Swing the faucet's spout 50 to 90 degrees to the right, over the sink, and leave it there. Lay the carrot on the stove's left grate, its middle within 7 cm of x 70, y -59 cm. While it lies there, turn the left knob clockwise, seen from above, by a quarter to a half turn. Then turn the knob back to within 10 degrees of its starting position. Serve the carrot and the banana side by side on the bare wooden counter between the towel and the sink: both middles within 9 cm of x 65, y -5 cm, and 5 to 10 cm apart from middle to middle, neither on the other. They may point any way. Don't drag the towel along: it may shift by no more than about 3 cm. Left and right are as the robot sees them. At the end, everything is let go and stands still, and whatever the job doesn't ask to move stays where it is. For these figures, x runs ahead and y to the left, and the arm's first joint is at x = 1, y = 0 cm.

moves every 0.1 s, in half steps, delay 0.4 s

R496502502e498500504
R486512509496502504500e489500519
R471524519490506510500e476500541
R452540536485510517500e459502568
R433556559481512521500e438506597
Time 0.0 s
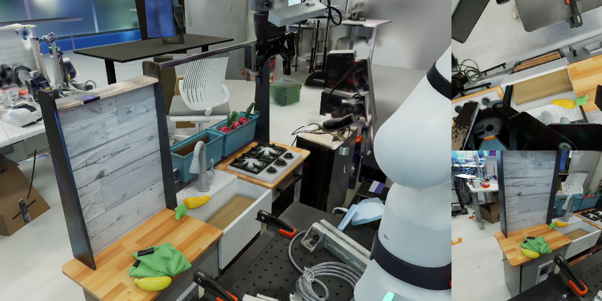C525 R529556465513599506419514444084e580464361

R420572584479516523500e416514622
R413590604479518521500e392528639
R410604622481522521500e375544648
R410618638485524517500e359562651
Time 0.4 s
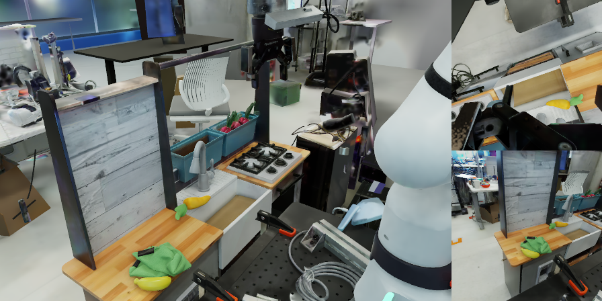C525 R526560466508600501416508446084e578464365

R413626652493524514500e345582643
R416632662500522508500e334604630
R420634668508520504500e331622614
R422630670516516499500e332638596
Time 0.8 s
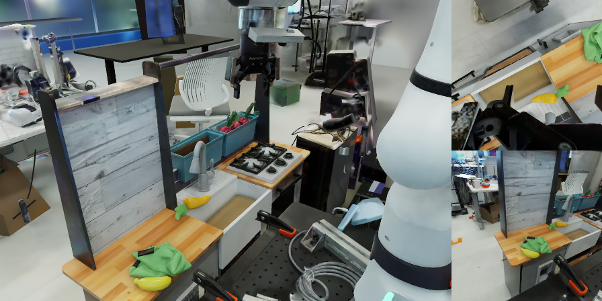C525 R513574478493599488410489458084e563468383

R422624668524510497500e337652576
R419612660530504493500e347660557
R417600648534498490500e360664539
R412588630536492490500e377662524
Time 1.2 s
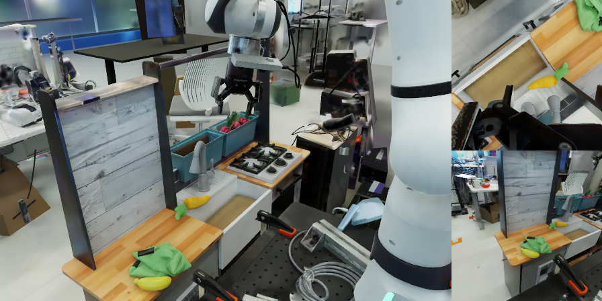C525 R502594497486598488406483471084e543481399

R409576612536486490500e394654513
R412564594534484490500e414642504
R419552576530484491500e434624501
R435540561526484491500e452602500
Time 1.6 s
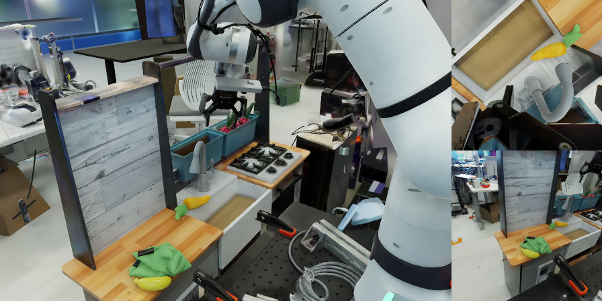C525 R491609515486599501405487472084e524500406

R454526546520488493500e470574501
R474512537514490495500e484548503
R487500529510494498500
R495494524506496500500
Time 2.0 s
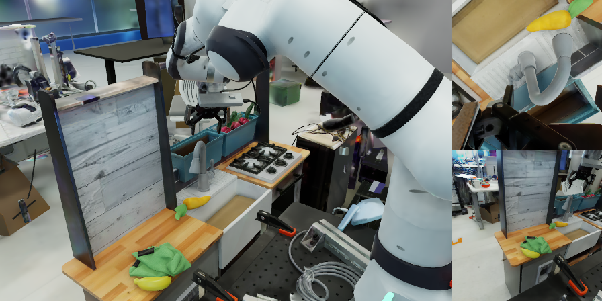C525 R480618523489599512406493466084e514515406

R497492520506496500500
R495494516
R495496514
R497498512
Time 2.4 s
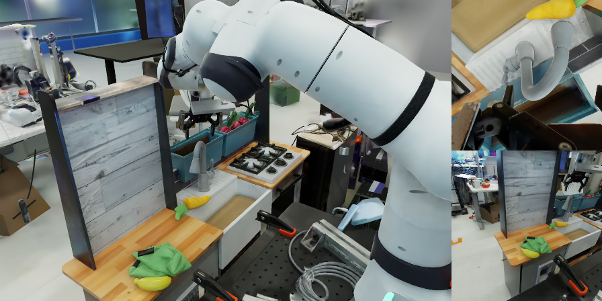C525 R476621527491598516407498463084e510522405

R498500510
R498500506
R500500504
hold
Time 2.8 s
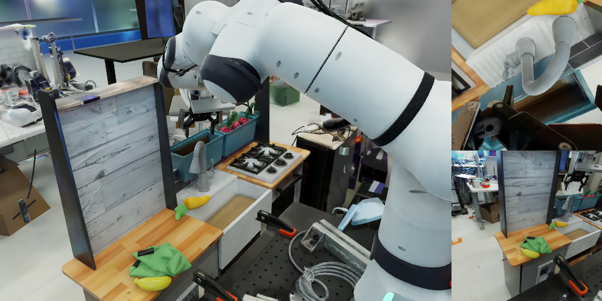C525 R476620528491598517408498462084e510523406

hold
hold
hold
R498524500
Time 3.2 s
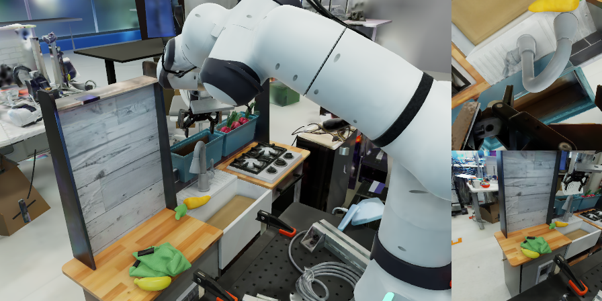C525 R476620529491598518408499461084e510524406

R496550500
R494574502
R492588504
R502584504
R510574504
R528546499
R540522494
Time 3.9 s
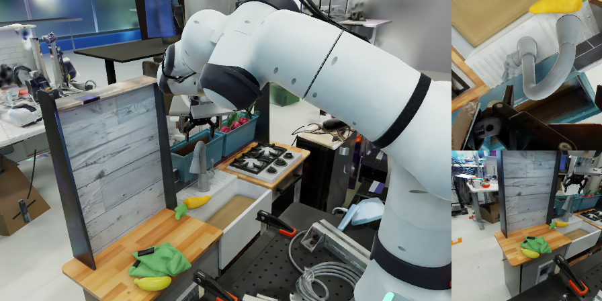C525 R476628528491598519408499462084e509527407

R551506488
R559498481
R563494481496500504500
R565490481496500506500
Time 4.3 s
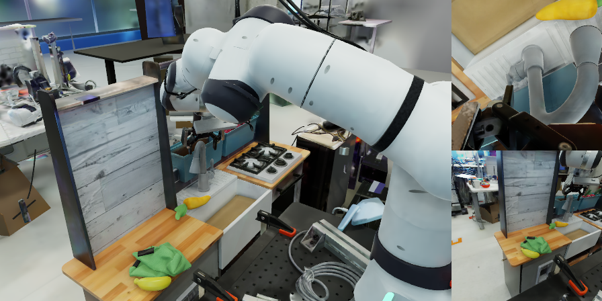C525 R479637529492598519408500461084e509532408

R559488487494500506500
R552488490494500506500
R540490490496500506500
R521490487496500506500
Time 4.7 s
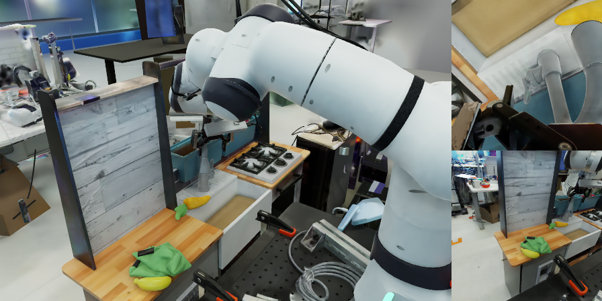C525 R487638530493598520408501461084e510531409

R513492487496500506500
R509492488496500506500
R510494490496500506500
R512494491496500506500
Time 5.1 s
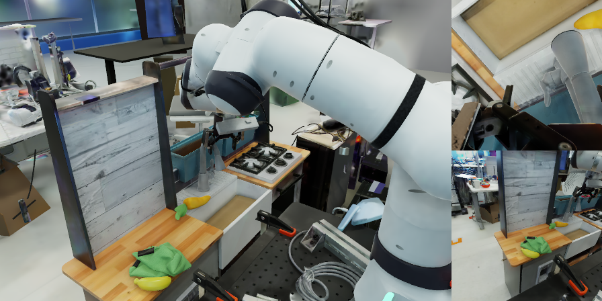C525 R496638532493598520408501461084e512529410

R512494493496500506500
R512494495496500506500
R506494494496500506500
R500494490494500506500
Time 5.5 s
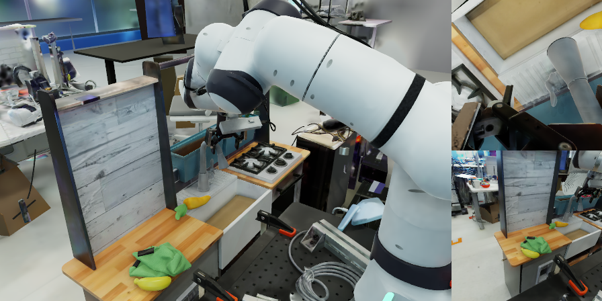C525 R499638533493598520408501461084e512529411

R493492488494500506500
R489492486494500506500
R489492484494500506500
R489492484494500506500
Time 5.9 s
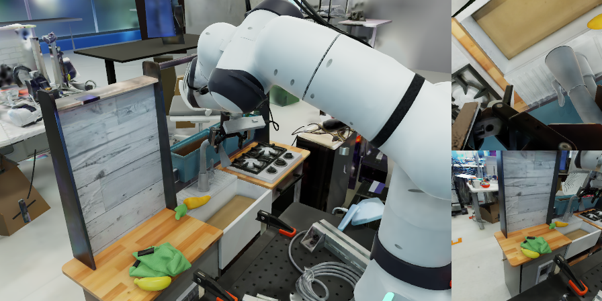C525 R501638534493598520408501462084e513529412

R491494486496500506500
R495494488
R502496490
R506500490
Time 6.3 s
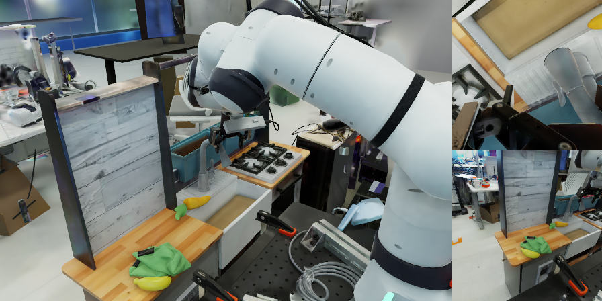C525 R501638534492598520408500462084e513529412

R506502492
R506504494
R504502498
hold
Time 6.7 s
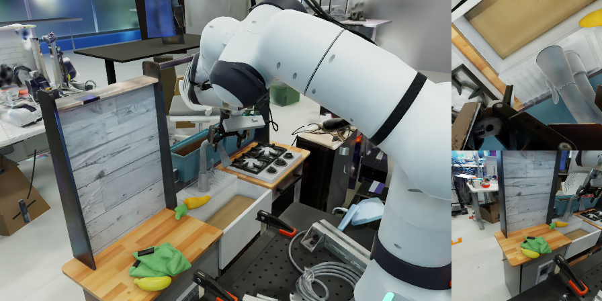C525 R499636533489598519408497462084e514527413

hold
hold
hold
R507492476
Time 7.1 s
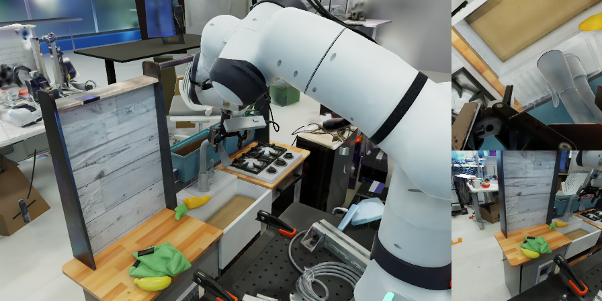C525 R500637533490598518408497462084e514526413

R514486453
R537474440
R555462435
R560460447
R550466450496514506500
R536472452492524510500
